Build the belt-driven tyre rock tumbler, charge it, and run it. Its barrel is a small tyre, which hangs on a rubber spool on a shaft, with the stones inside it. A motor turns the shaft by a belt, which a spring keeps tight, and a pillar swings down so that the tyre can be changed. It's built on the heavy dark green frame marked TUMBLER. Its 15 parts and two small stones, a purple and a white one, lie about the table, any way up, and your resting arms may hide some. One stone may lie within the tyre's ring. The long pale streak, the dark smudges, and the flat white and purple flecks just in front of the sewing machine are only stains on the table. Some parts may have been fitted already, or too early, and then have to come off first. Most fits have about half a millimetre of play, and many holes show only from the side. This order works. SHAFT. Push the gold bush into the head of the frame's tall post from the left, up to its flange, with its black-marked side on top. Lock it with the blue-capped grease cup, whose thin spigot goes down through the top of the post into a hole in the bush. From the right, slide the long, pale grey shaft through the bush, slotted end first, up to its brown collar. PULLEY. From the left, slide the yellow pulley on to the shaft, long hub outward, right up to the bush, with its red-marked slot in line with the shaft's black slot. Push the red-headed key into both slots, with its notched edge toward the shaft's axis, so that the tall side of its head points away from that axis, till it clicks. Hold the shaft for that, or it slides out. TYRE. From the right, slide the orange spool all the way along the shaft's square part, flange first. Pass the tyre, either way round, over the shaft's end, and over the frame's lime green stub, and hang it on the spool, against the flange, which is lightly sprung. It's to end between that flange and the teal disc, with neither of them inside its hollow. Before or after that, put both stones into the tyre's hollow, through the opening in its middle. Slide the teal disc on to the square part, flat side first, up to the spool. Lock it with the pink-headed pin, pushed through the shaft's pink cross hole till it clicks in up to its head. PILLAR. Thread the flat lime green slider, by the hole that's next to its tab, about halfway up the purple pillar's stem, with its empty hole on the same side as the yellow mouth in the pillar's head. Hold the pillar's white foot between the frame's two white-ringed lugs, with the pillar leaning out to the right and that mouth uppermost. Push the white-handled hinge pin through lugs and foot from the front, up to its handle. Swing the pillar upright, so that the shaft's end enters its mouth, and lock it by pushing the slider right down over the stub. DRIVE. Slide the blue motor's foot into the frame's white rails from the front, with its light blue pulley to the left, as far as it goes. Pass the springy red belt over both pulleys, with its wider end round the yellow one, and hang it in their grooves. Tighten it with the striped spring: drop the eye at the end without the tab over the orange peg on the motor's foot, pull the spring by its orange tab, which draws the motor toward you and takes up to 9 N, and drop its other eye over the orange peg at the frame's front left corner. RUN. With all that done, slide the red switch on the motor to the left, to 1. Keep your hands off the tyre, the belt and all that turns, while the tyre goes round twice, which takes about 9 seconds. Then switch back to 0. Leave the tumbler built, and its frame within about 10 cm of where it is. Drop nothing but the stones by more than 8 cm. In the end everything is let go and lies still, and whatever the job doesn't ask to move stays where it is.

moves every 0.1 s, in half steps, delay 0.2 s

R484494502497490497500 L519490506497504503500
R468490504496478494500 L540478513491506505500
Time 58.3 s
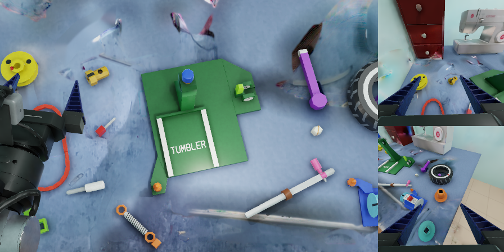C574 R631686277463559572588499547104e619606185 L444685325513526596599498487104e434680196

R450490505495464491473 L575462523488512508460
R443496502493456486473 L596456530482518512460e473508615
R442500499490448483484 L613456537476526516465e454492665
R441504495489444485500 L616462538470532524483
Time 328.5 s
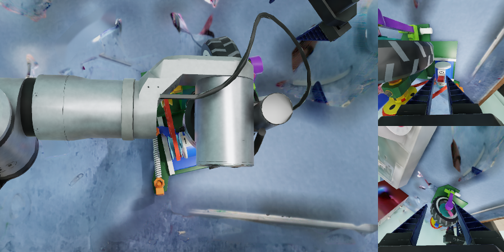C574 R546669345471595510560526424074e579599277 L513693301502599517524516404031e451616282

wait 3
L500474496
L499448491
L502424490
L501418487
L502430490
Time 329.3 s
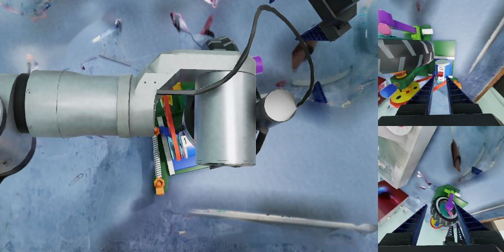C574 R546669345471595510560526424074e579599277 L513684299502599516525515404031e450613282

L501448492
L500474496e502468496
L500490500e502476496
L497500503
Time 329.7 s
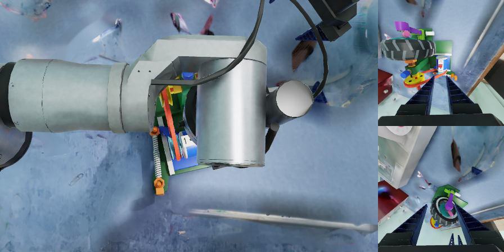C574 R546669345471595510560526424074e579599277 L513673297503599516524515404031e450607282

hold
hold
hold
hold
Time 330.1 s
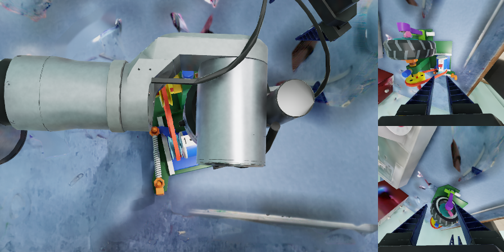C574 R546669345471595510560526424074e579599277 L513673298502599516524515404031e450605282

hold
hold
hold
hold
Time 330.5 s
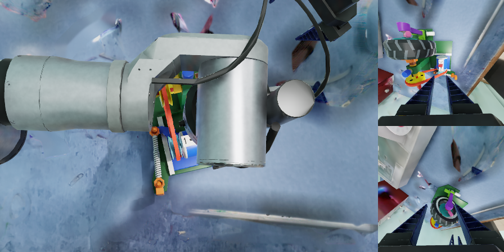C574 R546669345471595510560526424074e579599277 L513673298502599516524515404031e450604282

hold
hold
hold
hold
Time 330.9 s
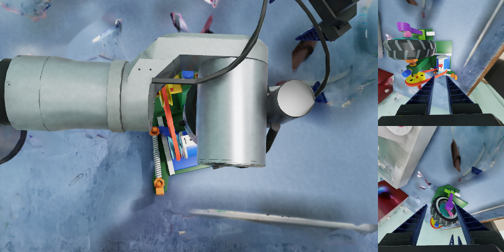C574 R546669345471595510560526424074e579599277 L513673298502599516524515404031e450604282

done
